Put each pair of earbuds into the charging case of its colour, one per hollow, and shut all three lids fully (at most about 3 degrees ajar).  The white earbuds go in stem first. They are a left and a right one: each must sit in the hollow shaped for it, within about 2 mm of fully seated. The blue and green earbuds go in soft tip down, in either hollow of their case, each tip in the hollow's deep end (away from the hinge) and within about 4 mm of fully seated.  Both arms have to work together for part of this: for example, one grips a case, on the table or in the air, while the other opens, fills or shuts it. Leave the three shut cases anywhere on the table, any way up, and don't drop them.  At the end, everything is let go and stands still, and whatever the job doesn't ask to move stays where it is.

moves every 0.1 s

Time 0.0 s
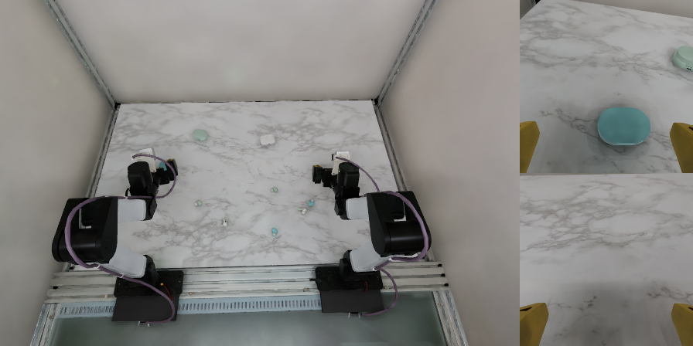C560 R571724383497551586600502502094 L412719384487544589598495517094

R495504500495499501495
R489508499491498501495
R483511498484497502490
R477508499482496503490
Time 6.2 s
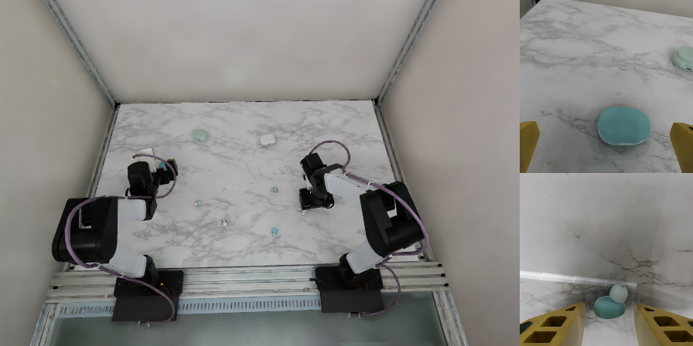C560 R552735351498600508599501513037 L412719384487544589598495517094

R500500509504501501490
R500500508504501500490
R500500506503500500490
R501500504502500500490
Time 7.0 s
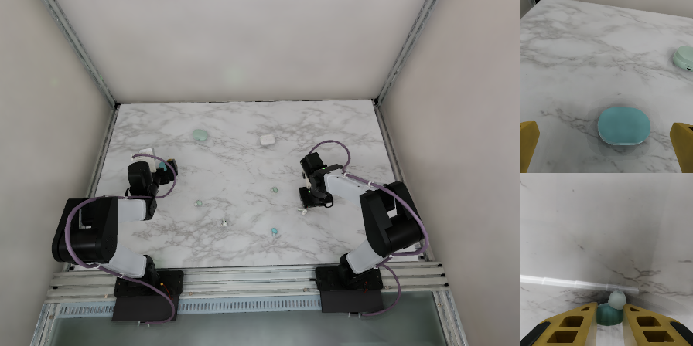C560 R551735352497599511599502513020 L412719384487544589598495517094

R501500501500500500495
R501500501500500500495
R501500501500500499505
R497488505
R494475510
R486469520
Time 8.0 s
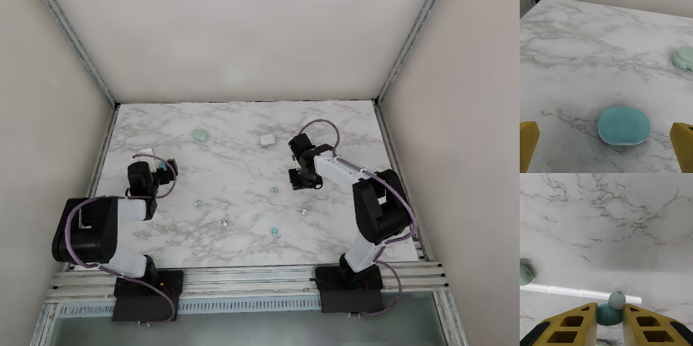C560 R541726367495599515599503514020 L412719384487544589598495517094

R473483521495500498500
R482487511496501498500
R482488510496501498500
R479489510496501498500
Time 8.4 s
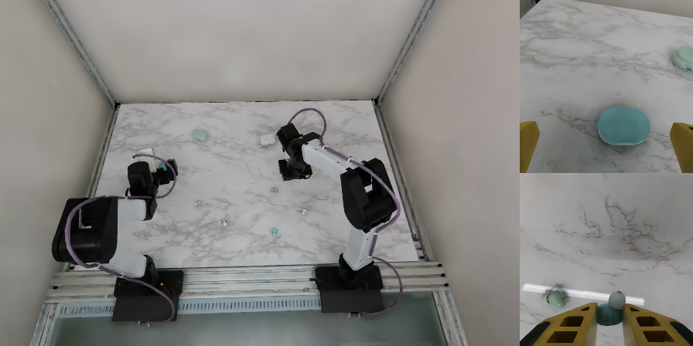C560 R532724374495599514599503514020 L412719384487544589598495517094

R470489518497500498500
R478490511497500498500
R478492508497501498500
R477493508496501498500
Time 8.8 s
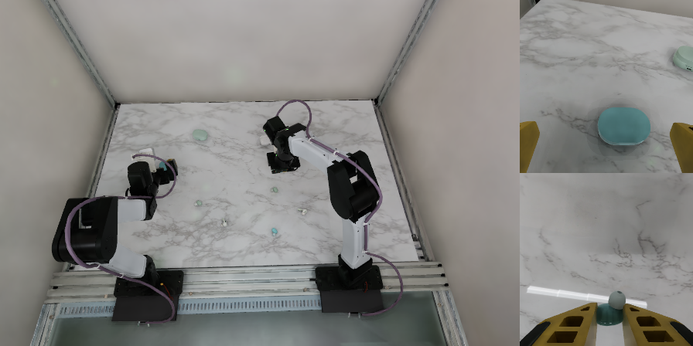C560 R524723379495599514599503515020 L412719384487544589598495517094

R468494514497501498500
R476495508497501498500
R476497504496501497500
R476499502496501497500
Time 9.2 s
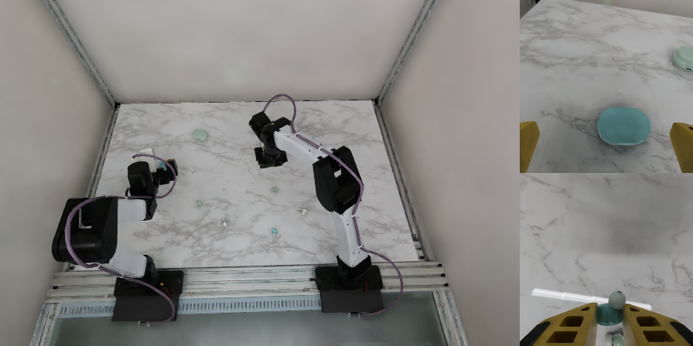C560 R513724386494599514599504515020 L412719384487544589598495517094

R468500507497501497500
R464504504496500497500
R465506501496500497500
R472506497496501497500
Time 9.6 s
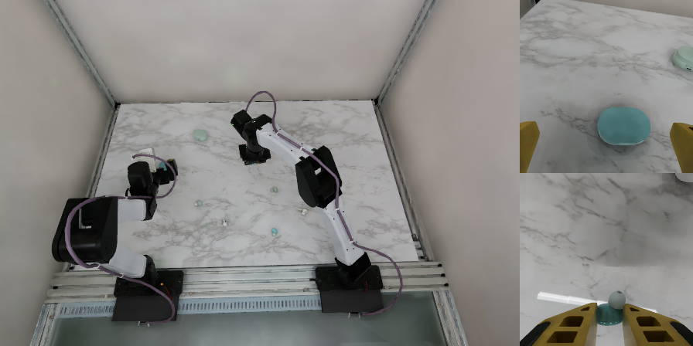C560 R499727390493599514598504517020 L412719384487544589598495517094

R480507494496501496500
R485506493496502496500
R488505494497501497500
R490504493497501497500
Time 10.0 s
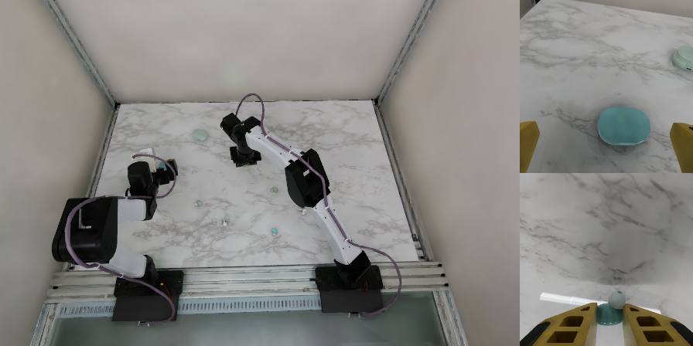C560 R492731390494599513599504516020 L412719384487544589598495517094

R495501492497501497500
R497501493497501497500
R500502493497501497500
R501504493498500497500
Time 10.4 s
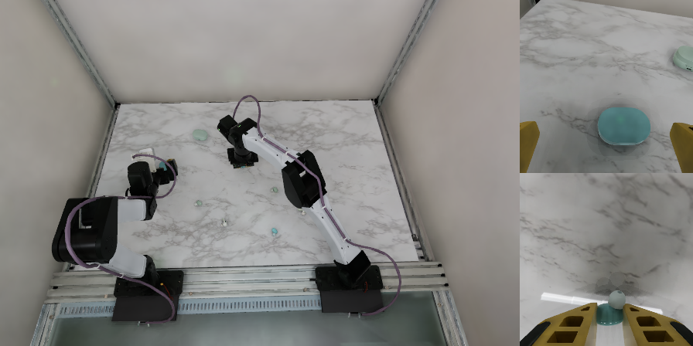C560 R490733390494599513599504516020 L412719384487544589598495517094

R501505493498500497500
R500506494498500497500
R500509493498500497500
R500508493498500497500
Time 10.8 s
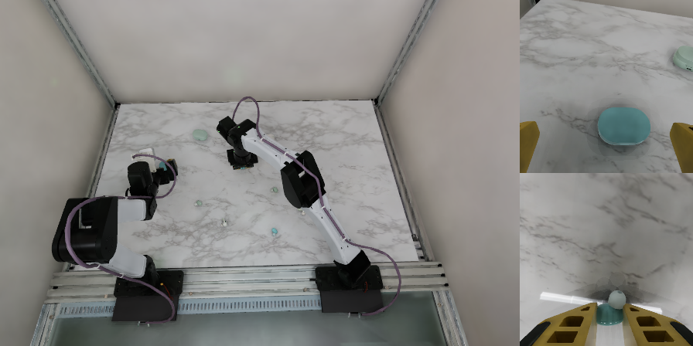C560 R490734389495599512599503516020 L412719384487544589598495517094

R501506494498500497500
R501504494498500498500
R502504495498500498500
R502503495498500498500
R502503495498500497500
R502503495498500498500
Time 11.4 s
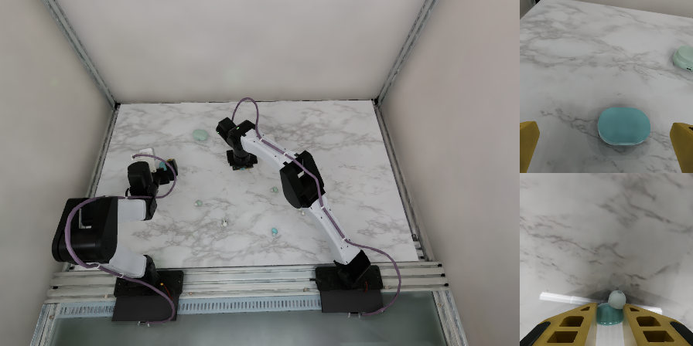C560 R489735389496599512599502516020 L412719384487544589598495517094

R501502496
R501501496
R501501496
R501500497
R501500497
R501500497
R501500497
R501501497
R501500497
R501500497
R501500497
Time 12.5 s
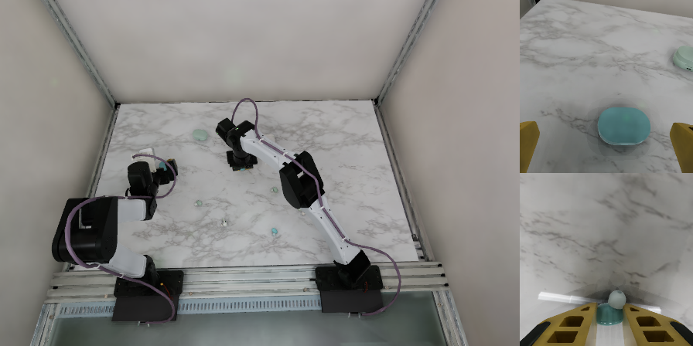C560 R490735389496599512599502516020 L412719384487544589598495517094

hold
hold
R500500499499500500520 L500500500500500500495
R500500499499500500520 L500500500500500500495
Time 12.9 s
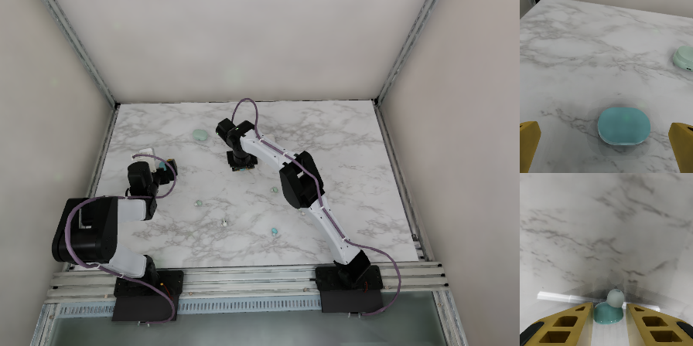C560 R490735388498599511599501516032 L412719384487544589598495517091

R499500500500500500513 L500500500500500500490
R497501502 L500500500500500500490
R497500502 L500500500500500500490
R497500502 L500500500500500500490
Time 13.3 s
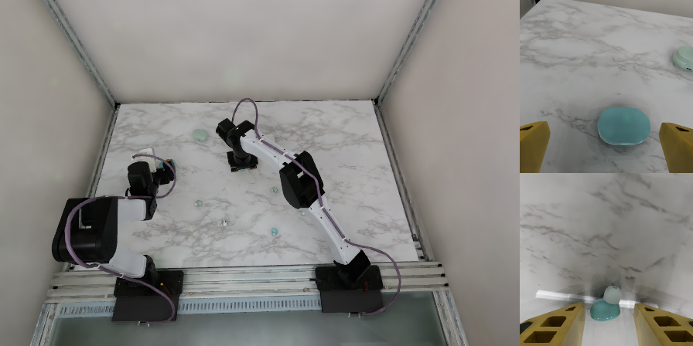C560 R491735388498599510599500516038 L412719384487544589598495517077

R497500502 L500500500500500500490
R497500502 L500500500500500500490
R497500502 L500500500500500500490
R497500502 L500500500500500500492
